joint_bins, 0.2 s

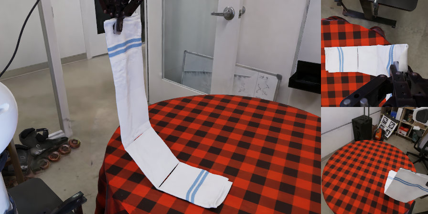R joints 15 -6 6 -116 3 95 7, 419 178 432, -25 -5 -97, -23 97 1, 4. Camera -20 -396 581, 64 62 -45, 69 -72 0

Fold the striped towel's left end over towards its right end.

122 125 121 142 123 111 117 0
